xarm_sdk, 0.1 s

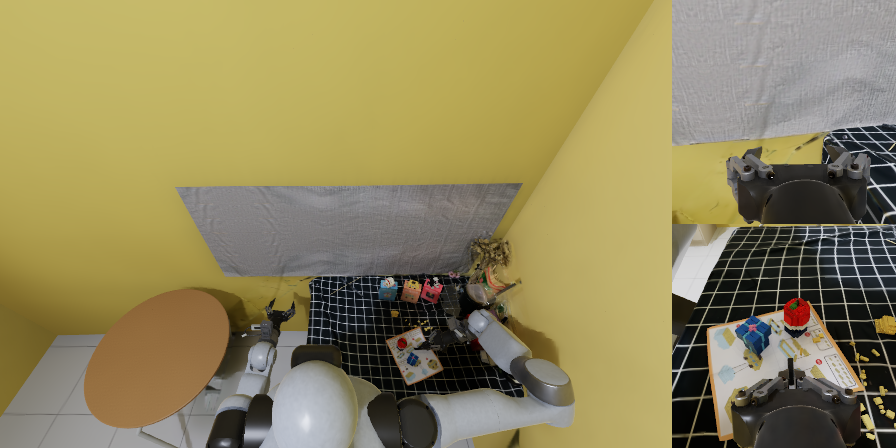R 326 -393 11, 0 64 -76, 100 0 0, 7. L 536 207 77, 95 -13 -30, -14 -99 0, 90. Camera -112 -43 1232, 70 0 -71, -2 -100 -2
right.set_servo_cartesian([326.4, -392.7, 10.6, 179.7, -40.2, 90.4])
right.set_gripper_position(67)
left.set_servo_cartesian([535.6, 207.4, 77.4, 179.4, -72.7, -7.4])
left.set_gripper_position(850)

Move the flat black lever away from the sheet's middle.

right.set_servo_cartesian([326.4, -392.7, 10.6, 179.6, -40.1, 90.5])
right.set_gripper_position(0)
